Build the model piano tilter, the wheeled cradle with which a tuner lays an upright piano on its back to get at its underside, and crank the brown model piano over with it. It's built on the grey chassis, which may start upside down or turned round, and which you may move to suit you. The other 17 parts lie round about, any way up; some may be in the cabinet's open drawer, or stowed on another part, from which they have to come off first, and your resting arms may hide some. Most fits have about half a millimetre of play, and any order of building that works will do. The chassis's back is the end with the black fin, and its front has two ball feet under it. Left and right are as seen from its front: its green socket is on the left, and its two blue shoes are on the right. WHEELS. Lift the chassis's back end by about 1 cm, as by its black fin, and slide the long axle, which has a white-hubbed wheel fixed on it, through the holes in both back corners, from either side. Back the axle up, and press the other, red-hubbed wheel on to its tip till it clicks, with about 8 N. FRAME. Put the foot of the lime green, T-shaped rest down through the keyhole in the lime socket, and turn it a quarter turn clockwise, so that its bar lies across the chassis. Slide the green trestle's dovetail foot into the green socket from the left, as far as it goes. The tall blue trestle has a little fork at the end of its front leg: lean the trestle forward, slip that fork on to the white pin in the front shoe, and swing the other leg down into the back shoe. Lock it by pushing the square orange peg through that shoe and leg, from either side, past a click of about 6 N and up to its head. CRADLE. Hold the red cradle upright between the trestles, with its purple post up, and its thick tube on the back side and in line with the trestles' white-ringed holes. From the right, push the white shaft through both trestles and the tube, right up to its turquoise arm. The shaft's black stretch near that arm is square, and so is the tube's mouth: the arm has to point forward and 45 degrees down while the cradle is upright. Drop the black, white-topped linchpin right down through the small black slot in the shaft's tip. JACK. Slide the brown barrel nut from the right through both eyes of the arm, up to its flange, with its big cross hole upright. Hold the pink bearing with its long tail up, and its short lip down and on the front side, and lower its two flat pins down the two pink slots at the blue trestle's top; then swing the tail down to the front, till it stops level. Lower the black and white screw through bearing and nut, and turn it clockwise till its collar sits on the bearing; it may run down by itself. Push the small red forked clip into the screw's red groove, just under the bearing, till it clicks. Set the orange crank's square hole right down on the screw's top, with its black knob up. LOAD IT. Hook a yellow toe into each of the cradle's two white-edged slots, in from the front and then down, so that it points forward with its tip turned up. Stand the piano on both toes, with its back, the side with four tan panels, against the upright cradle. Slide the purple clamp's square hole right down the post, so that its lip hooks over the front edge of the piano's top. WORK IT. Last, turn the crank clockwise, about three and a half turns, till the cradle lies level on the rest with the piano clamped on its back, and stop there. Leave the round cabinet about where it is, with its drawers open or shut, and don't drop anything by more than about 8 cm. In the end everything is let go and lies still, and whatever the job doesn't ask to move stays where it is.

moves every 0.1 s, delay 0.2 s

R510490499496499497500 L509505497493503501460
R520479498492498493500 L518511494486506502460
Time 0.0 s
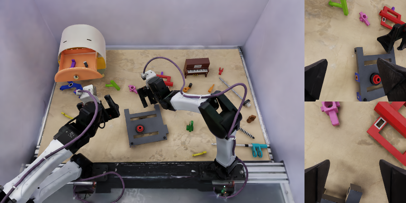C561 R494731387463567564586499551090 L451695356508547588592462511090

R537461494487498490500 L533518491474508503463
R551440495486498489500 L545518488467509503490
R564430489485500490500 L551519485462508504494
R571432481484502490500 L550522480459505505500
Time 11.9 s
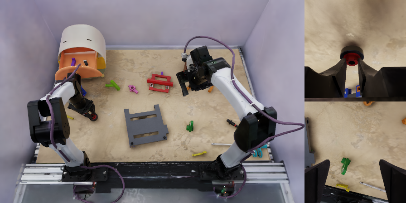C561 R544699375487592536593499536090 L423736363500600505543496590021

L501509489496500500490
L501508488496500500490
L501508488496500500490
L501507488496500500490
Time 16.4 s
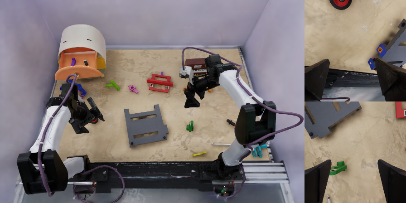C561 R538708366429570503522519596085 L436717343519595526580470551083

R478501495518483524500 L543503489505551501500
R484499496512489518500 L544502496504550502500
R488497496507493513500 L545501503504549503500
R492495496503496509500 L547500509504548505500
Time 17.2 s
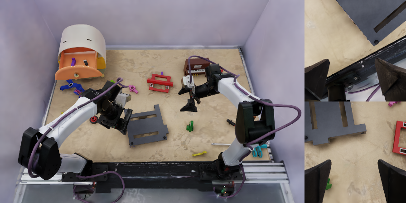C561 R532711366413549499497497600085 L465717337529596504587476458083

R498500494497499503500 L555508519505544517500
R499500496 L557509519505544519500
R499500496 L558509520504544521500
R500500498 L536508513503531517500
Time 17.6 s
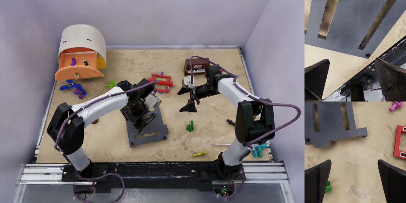C561 R531711365411546497495498600085 L484719343515599498562489423083

L512506505501519512500
L490502498499508508500
L488499500499504505500
L494499501
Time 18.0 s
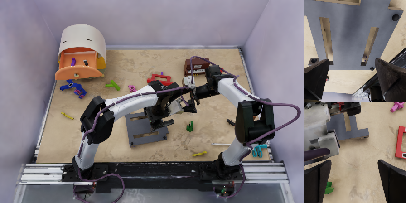C561 R531711364411545496495499600085 L498722346501600500537499407083

L497500501
hold
hold
hold
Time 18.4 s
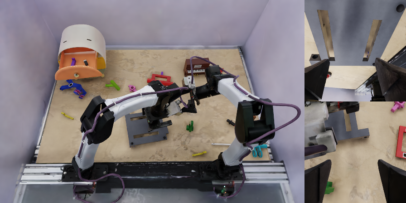C561 R531711364411545496495499600085 L496721346498600499534500406083

R500501501501500499500 L508502504500504501500
L508502503500504501500
L508503502500503501500
L504506499
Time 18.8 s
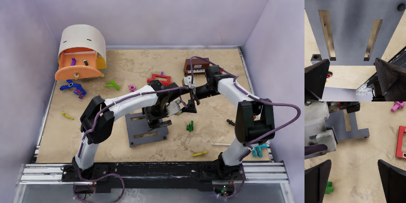C561 R531711364411545496495499600085 L497721347498600500533500406083

L503506497
L503506497
L503506497
L502505498
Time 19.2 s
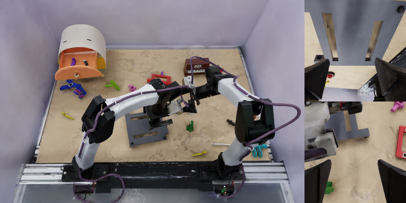C561 R531711364411545496495499600085 L497720348498600500532501405083

L502503499
L503501499
L503499499
L502499499
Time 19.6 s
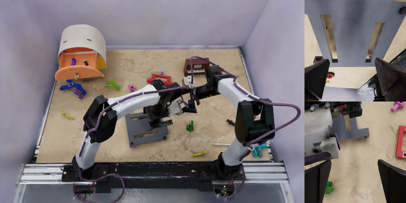C561 R531711364411545496495499600085 L497722348497600499532500405083

hold
hold
hold
R512497506
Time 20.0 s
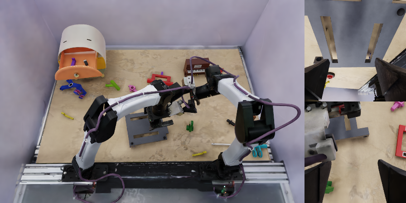C561 R531711364411546496496499600085 L498722347497600499531500405083

R524495513499500500500
R538493523 L503512501500502501500
R547491529 L507523503500504502500
R541492520 L509530504500505503500
R532492510499496501500 L510532505501506503500
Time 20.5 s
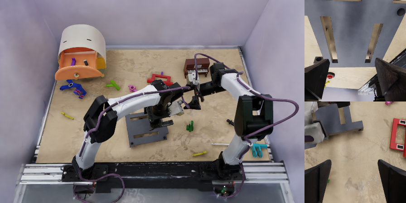C561 R539711370411546498498499600085 L498722347496600499531500405083

R517492499499495501500 L508521505502505501500
R507492495499495500500 L505510504502504500500
R503494494499497500500 L502504503502503499500
R501495496 L501503502
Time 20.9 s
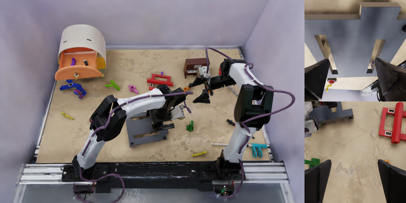C561 R548710376411546498497499600085 L500730348493600499527501404083

R501495498 L501503501
R501495499 L500503501
R501496500 L500503500
R501497500 L499502499
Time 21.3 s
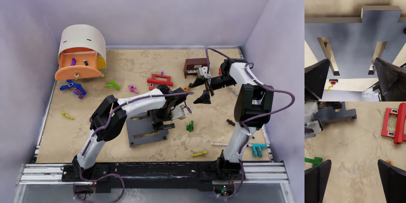C561 R548709375411546496495500600085 L501731349493600500526502403083

hold
hold
hold
hold
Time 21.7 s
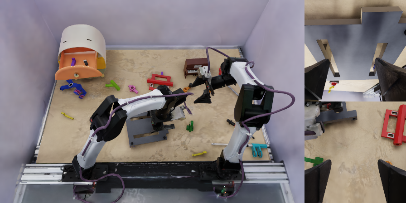C561 R548708375411546495495500600085 L500732349493600500525502403083

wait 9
L500501499
L500503497
L499507498
L500509499
L502508502
L503508503
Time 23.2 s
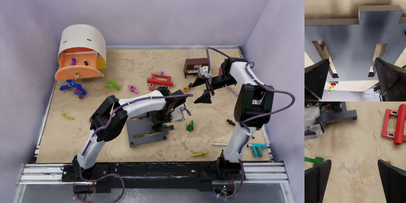C561 R549708375411546495495500600085 L499733348492600500525502403083

L503508504
L501508503
L501507503
L501507503
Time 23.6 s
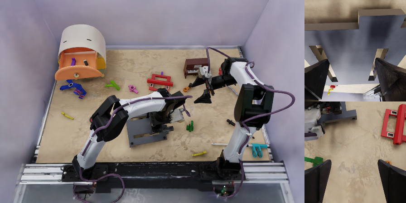C561 R549708375411546496495500600085 L499736348492600500525502403083

L501505504
L500504503
L500503503
L500503503
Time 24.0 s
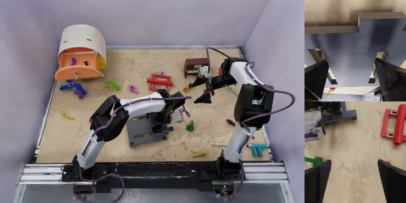C561 R549708375411546496495500600085 L500737348493600500525502403083

L500503503
L500503503
L500503502
L500503501
L500503501
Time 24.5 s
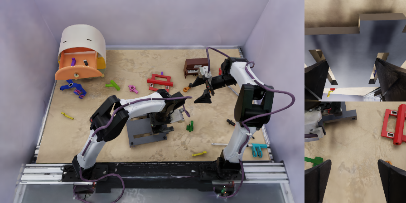C561 R549708375411546496495500600085 L500737348494600501525502403083

L499502500
L499502500
L499502500
L499502500
L499502500
L499502500
L499502500
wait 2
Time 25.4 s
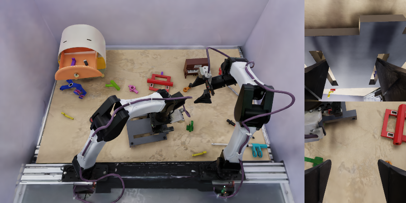C561 R549708375411546496495500600085 L500737348494600501524502403083

L500500500500499500460
L500500500500499500460
L500500500500499500460
L500500500500499500460
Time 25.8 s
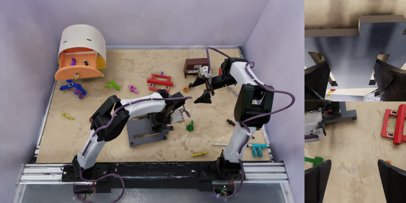C561 R549708375411546496495500600085 L500737348493600501524502403076

L500500500500499500460
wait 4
L500495501
L500491502
L501483503
L504475505
L505470506
L504464506
